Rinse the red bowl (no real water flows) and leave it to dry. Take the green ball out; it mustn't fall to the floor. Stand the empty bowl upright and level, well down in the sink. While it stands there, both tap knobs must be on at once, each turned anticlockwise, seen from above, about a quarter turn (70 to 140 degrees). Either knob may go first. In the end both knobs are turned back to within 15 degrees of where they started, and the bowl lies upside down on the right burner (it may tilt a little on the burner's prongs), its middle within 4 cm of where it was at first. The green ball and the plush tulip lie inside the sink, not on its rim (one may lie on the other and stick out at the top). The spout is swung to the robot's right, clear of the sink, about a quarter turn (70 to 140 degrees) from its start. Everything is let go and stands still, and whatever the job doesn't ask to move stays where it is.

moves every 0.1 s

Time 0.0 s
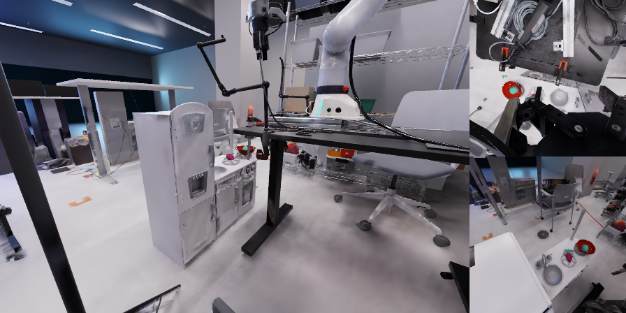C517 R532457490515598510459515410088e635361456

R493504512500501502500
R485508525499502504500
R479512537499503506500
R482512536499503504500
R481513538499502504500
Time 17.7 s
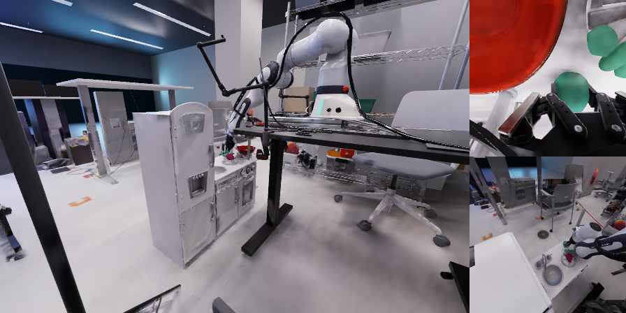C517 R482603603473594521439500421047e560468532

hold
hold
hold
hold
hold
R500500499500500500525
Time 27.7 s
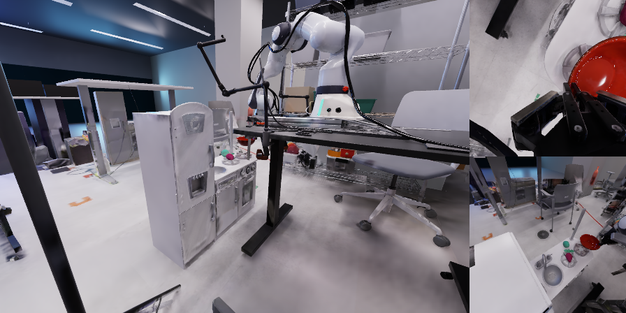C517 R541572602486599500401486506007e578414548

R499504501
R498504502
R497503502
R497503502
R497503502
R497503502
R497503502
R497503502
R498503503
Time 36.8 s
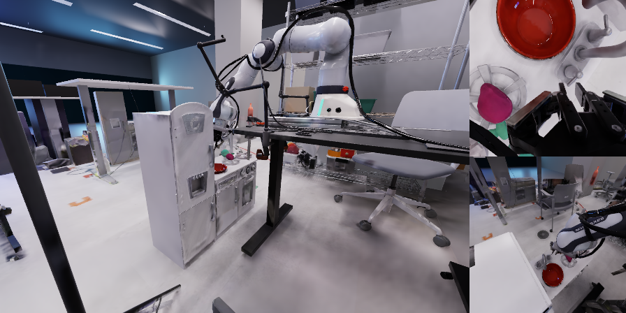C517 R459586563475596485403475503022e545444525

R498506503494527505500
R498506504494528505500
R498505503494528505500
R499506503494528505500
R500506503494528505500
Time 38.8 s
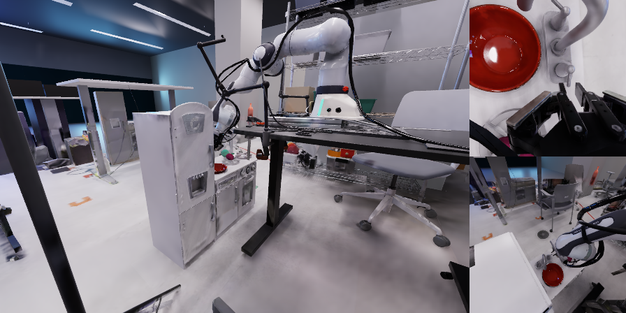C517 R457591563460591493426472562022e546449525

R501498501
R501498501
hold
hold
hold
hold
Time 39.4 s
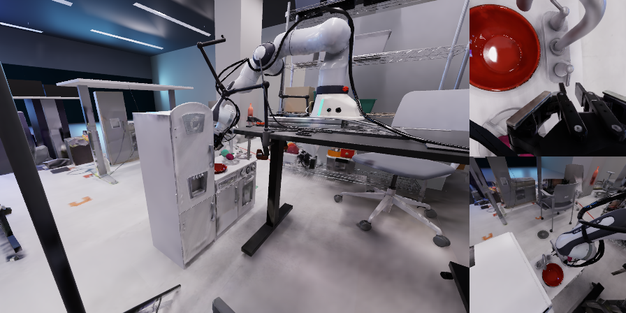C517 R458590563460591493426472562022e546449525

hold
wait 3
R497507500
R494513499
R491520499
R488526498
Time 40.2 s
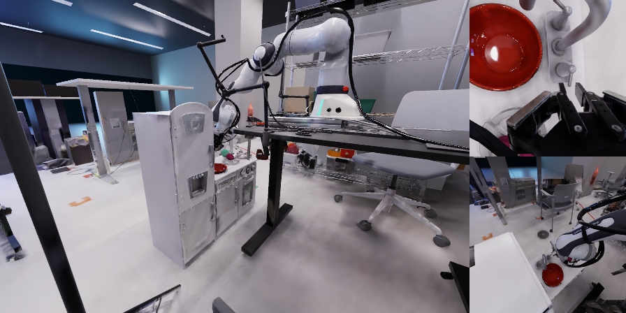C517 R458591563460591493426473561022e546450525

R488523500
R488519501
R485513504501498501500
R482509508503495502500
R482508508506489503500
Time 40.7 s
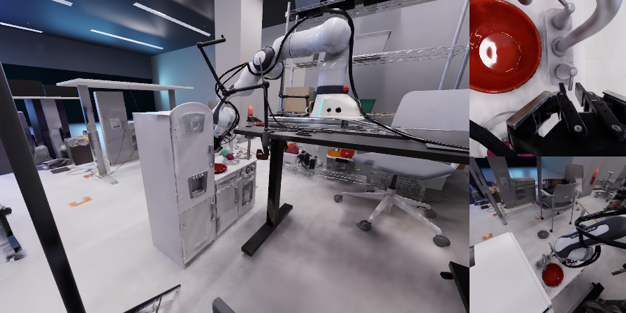C517 R455594563460592493424471558022e546455523

R483509507509484503500
R484510504511480504500
R485510502511478504500
R484509501512478505500
R483508501512478506500
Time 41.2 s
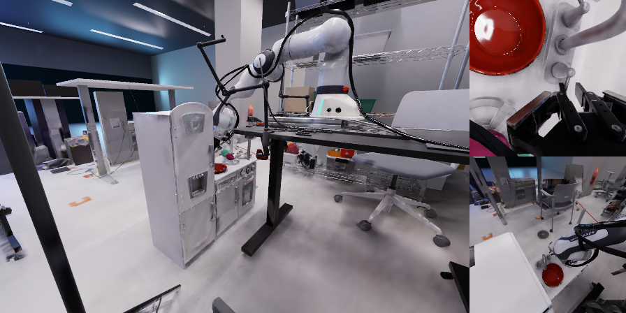C517 R453595564460592495412464532022e546458523

R483507501512478506500
R483506503513479506500
R484506504514479506500
R485506503514479506500
R485506502515480506500
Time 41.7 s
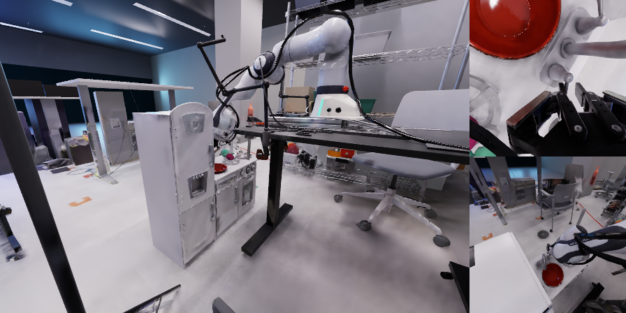C517 R449595563459591496409459498022e547461522

R486506502515480506500
R487506501515480506500
R487506500515480506500
R490506501511486505500
R492506502506493504500
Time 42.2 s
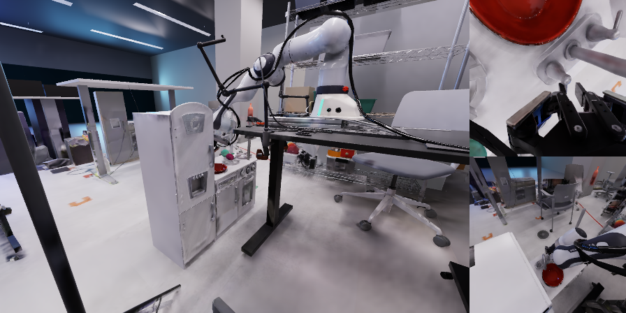C517 R447595562456590500414458469022e547463521

R493506503503497503500
R494505503502499503500
R494505503501500503500
R494505503501501503500
R495505503501501503500
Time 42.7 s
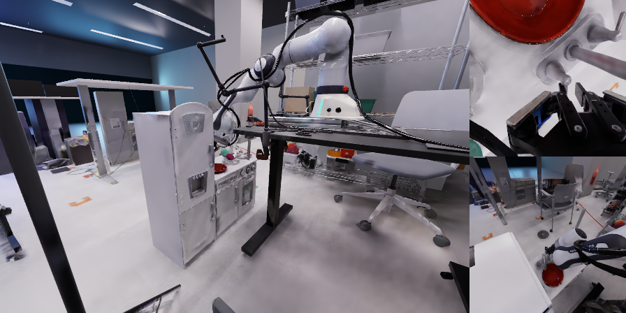C517 R446596562455589500415458467022e548464521

R496503503
R496501503
R497499503
R497497503
R498496503
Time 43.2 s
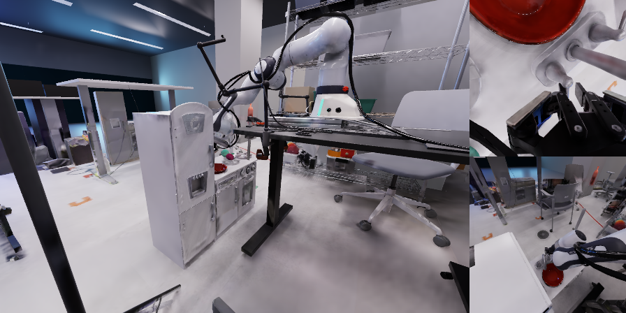C517 R445597563454589501416456468022e549467520

R499496502
R500497502
R500498501
hold
hold
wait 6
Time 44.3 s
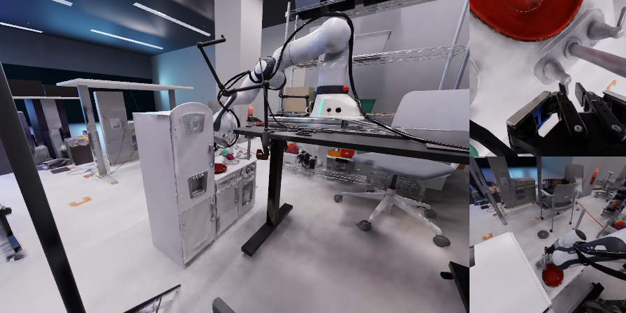C517 R445596563453588501416456468022e548467520

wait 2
R502501499
R502501498
R502501498
R502501498
R504501499
R506500500
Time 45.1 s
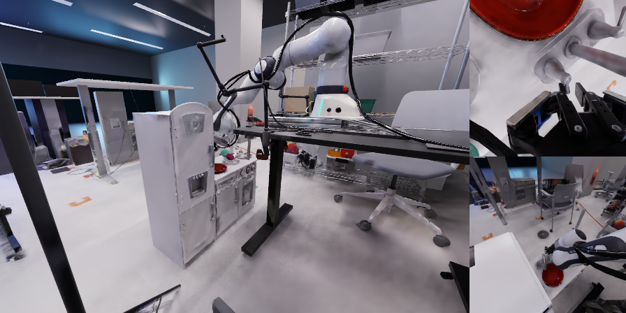C517 R445596563454589501416457467022e548466520

R507496500
R508492501
R515477501
R521463500
R529448498
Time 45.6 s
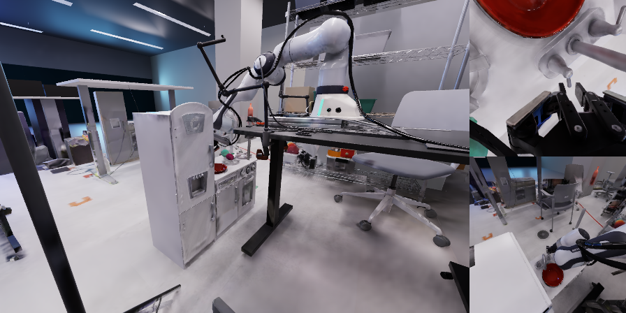C517 R448592565454588504416457467022e549458524

R534437494
R535430485497497500500
R535428476496496499500
R522442460496493498518
R510456449496490498518
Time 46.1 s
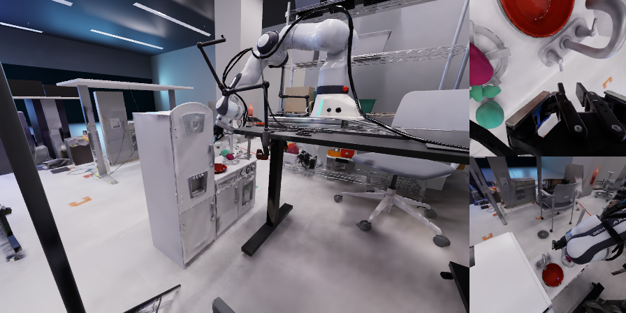C517 R458571563454589501416458465030e552434533

R498469445497489499515
R490481444498489499519
R484487447498488499513
R480491451499489499511
R476503461499491500500
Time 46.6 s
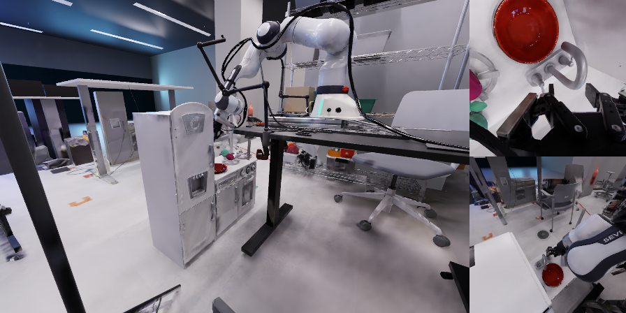C517 R455566544457590494420459456053e549425530

R474516470498493500500
R474528482498495500500
R472538492
R482537505
R493533512501498501500
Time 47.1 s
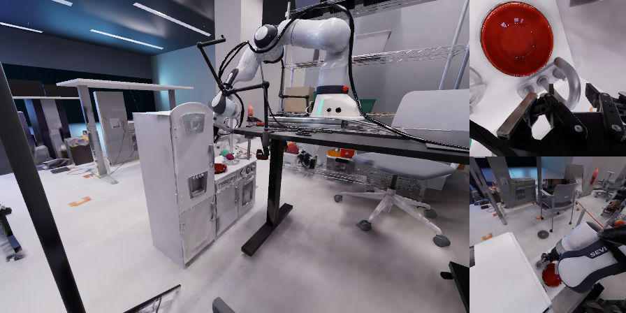C517 R452573537459591491422460452053e546430527

R499523517504490502500
R501514519507484503500
R499506519509479504500
R498503519509477504500
R496502517510476503500
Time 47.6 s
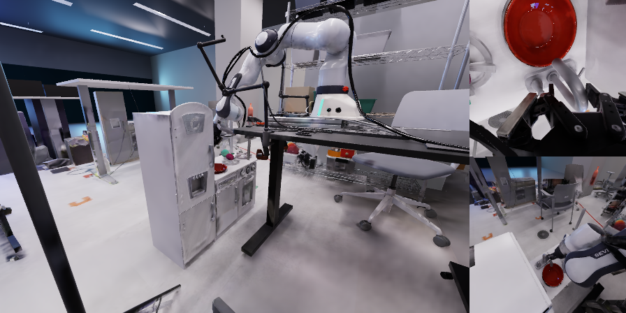C517 R456577544459591493435465432053e549434530

R494502516509475503500
R492502515509475503500
R490501516510475503500
R488501517510475503500
R486502517510474503500
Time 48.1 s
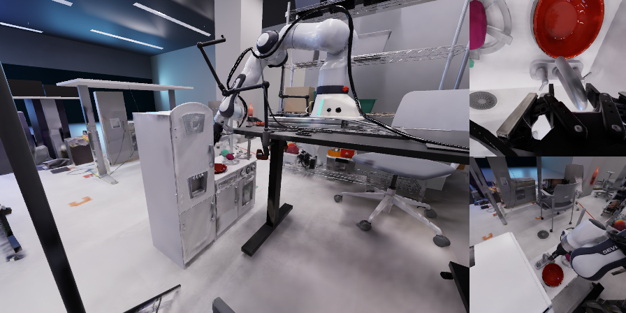C517 R457576549461592493461476411053e552434533

R484502517509474503500
R482503516509476504500
R482503512506483504500
R481503510505485504500
R480503509505484503500
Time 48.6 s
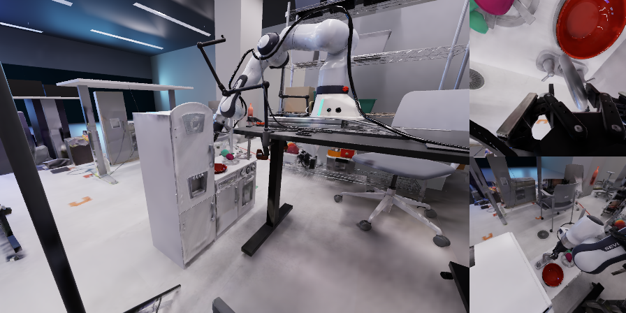C517 R456575553462592493486487402053e554436535

R480503509504485503500
R480502510505484504500
R480502511505484504500
R481502510504487504500
R483503508502492503500
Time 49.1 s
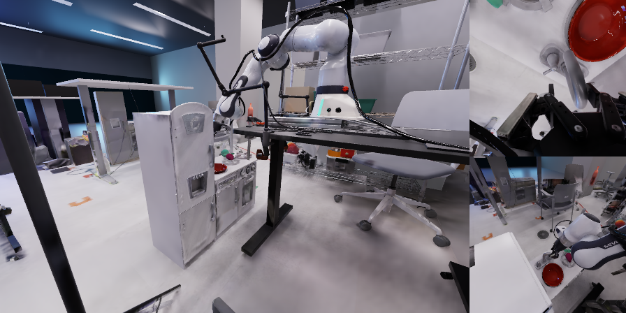C517 R454575555462592492505494400053e554438536

R484503507500496503500
R485503505500498503500
R486502505499499503500
R487502504
R487502504
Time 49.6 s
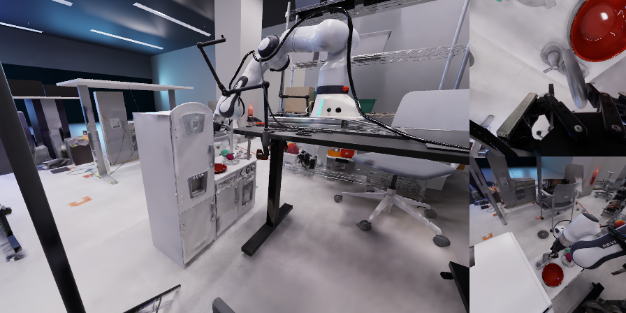C517 R453576555462592492508494401053e555439536

R488501505
R491500507
R494499507
R496498505
R498498502
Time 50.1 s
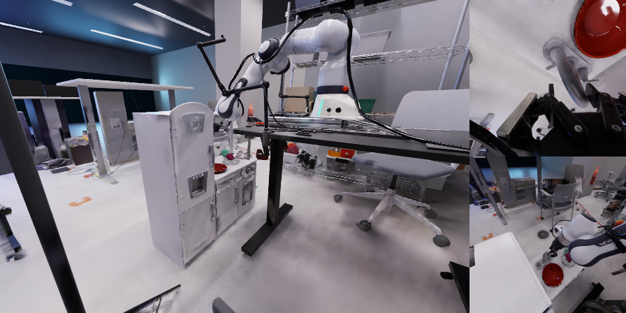C517 R451576557460591491508494401053e555443536

R499498500
R499498499
R500498498
R500498499
hold
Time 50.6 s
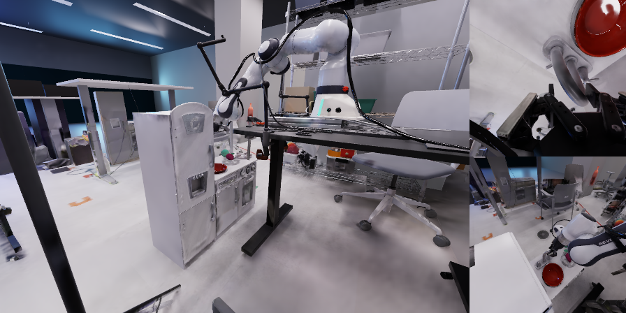C517 R450576557460591491508494401053e555442536

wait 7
R501498496502497499500
R501496493503495500500
R509477495502495500500
R519459498502497499500
R524452498498503499500
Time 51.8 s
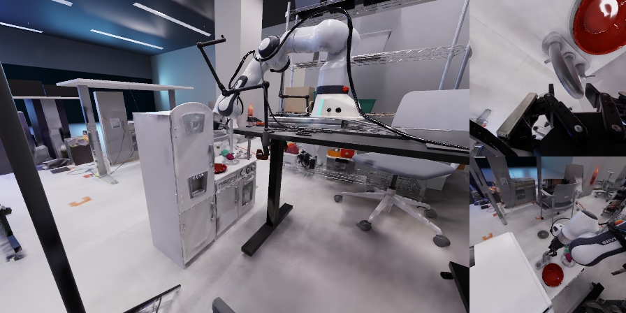C517 R450571556460591491512496401053e556438537

R528452495494509499500
R524469488489516499500
R518485480486521499500
R511498476484523499493
R505504474484525500493
